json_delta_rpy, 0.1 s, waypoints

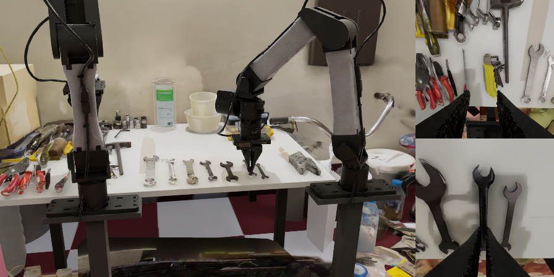R 184 -96 19, -1 -1 -100, -5 -100 1, 9. L 261 346 166, 20 0 -98, -1 -100 0, 40. Camera -845 166 456, 94 -13 -32, -14 -99 0

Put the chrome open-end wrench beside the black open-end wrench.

{"right": {"position": {"x": -0.6, "y": 9.9, "z": -4.9}, "rotation": {"roll": 0.4, "pitch": 0.3, "yaw": 1.4}, "grip": 0.00}, "left": {"position": {"x": -0.1, "y": 0.0, "z": -0.3}, "rotation": {"roll": 0.3, "pitch": 0.2, "yaw": 0.3}}}
